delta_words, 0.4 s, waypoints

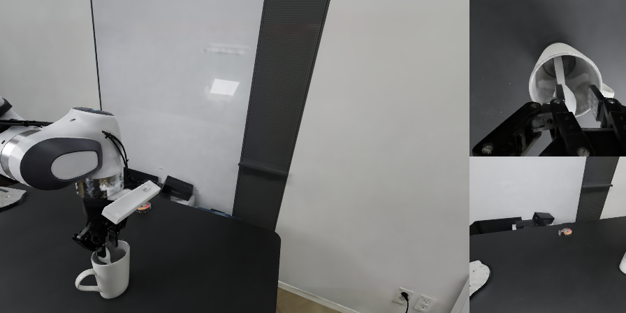R -275 415 386, 0 100 0, -24 0 -97, 31. Camera 566, 4 32 95, 99 -13 0

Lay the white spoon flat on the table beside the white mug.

R left 2 down 18 away 8 cw 1 open 1
